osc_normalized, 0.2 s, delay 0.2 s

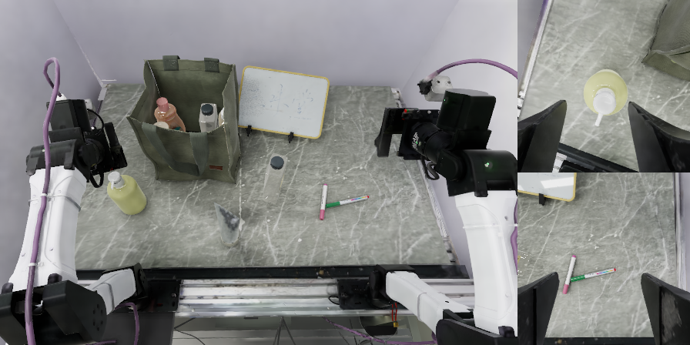R 280 -301 319, 82 2 -57, 2 -100 0, 88. L 275 384 215, 59 26 -76, 35 -93 -5, 67. Camera -126 34 852, 51 -4 -86, -1 -100 4

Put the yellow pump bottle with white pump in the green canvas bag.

[0.000, 0.000, 0.000, 0.000, 0.000, 0.000, -0.93, -0.002, 0.005, -0.028, -0.047, 0.134, -0.074, -0.48]
